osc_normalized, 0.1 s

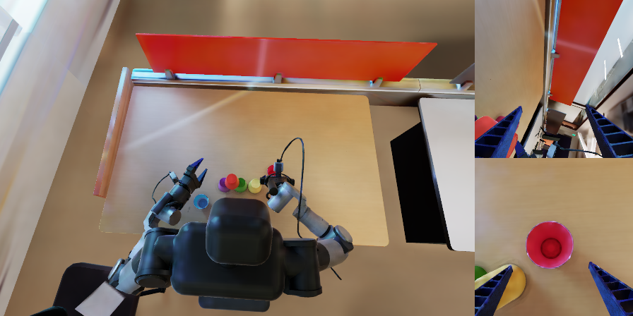R 369 -201 114, 57 0 -82, 0 -100 0, 102. L 378 159 232, 87 -42 -24, 31 12 94, 86. Camera 49 -25 1346, 32 2 -95, 5 -100 0

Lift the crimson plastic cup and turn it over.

[0.046, 0.006, -0.062, 0.003, -0.003, 0.003, -1.00, 0.000, 0.000, 0.000, 0.000, 0.000, 0.000, -0.69]
